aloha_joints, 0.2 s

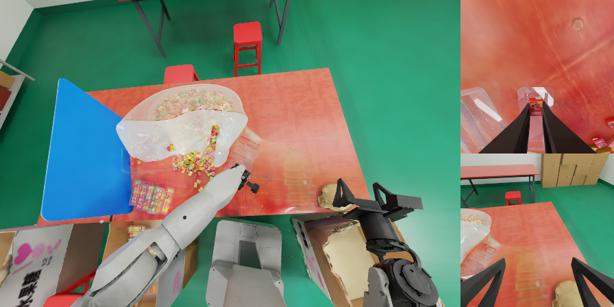R joints 32 -3 -3 126 -4 -27 -1, 436 -251 386, 92 -2 -40, -2 -100 0, 89. L joints 18 19 -53 -63 -56 9 61, 454 93 26, 0 0 -100, -90 44 0, 15. Torso joints -88. Base. Head 15 60. Camera 353 67 840, 29 12 -95, 13 -99 -8
[0.309, 0.333, -0.931, -1.094, -0.982, 0.160, 1.067, 0.17, 0.557, -0.059, -0.051, 2.193, -0.076, -0.473, -0.009, 0.99, -0.088, 0.000, 0.000, 0.000, 0.261, 1.049]

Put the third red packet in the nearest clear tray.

[0.309, 0.328, -0.933, -1.084, -0.982, 0.159, 1.060, 0.32, 0.557, -0.059, -0.051, 2.193, -0.076, -0.473, -0.009, 0.99, -0.088, 0.000, 0.000, 0.000, 0.261, 1.049]
